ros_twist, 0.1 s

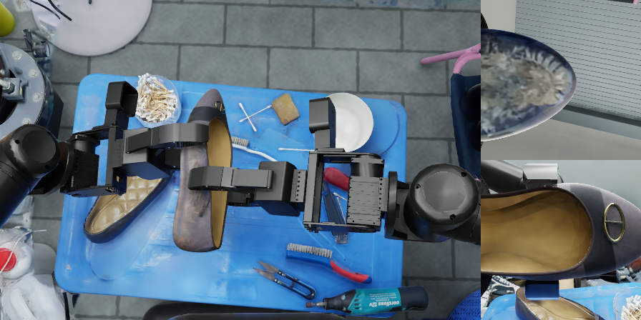R 281 46 271, 15 92 -37, -18 -34 -92, 59. L 340 13 274, 0 -94 34, 17 33 93, 77. Camera 171 -3 1089, 17 -1 -98, -7 -100 0

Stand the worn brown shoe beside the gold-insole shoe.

right_twist: {linear: {x: 0.000, y: 0.000, z: 0.000}, angular: {x: 0.00, y: 0.00, z: 0.00}}
right_gripper: {position: 0.017}
left_twist: {linear: {x: 0.000, y: 0.000, z: 0.000}, angular: {x: 0.00, y: 0.00, z: 0.00}}
left_gripper: {position: 0.042}
